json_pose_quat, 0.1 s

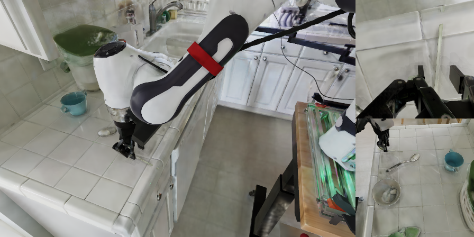R 644 275 31, 0 -5 -100, 16 99 -5, 42. Camera 370 615 537, 27 -70 -66, -93 -36 0
{"arm": {"position": [0.644, 0.275, 0.031], "rotation": [0.003, 0.079, 0.997, -0.025], "gripper": 0.042}}

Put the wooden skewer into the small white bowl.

{"arm": {"position": [0.647, 0.282, 0.023], "rotation": [-0.001, 0.087, 0.996, -0.003]}}
